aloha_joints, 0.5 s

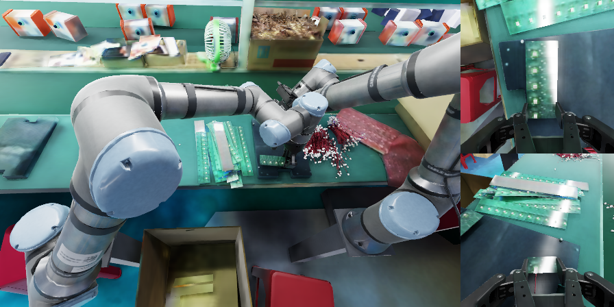R joints -63 -114 -116 -34 129 -82, 466 -194 56, -22 60 -77, 93 36 1, 47. L joints -149 -132 -73 -64 90 -142, 269 -233 52, 1 -2 -100, 99 -12 1, 46. Camera -133 29 731, 54 -5 -84, -4 -100 3
[-2.596, -2.307, -1.272, -1.113, 1.567, -2.483, 0.53, -1.098, -1.995, -2.030, -0.591, 2.258, -1.435, 0.53]

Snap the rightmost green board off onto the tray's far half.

[-2.601, -2.338, -1.249, -1.115, 1.569, -2.486, 0.06, -1.077, -2.028, -2.012, -0.588, 2.243, -1.431, 0.07]
